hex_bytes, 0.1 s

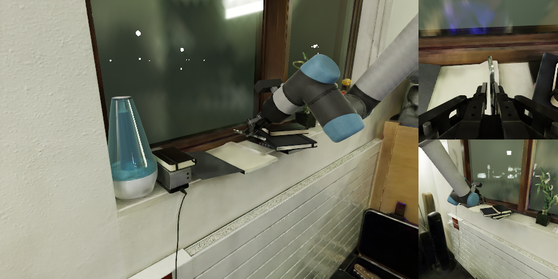R 127 206 743, -44 66 61, 81 0 59, 8. Camera 288, -1 30 95, 100 2 0

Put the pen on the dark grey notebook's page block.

802805801800800800FFB
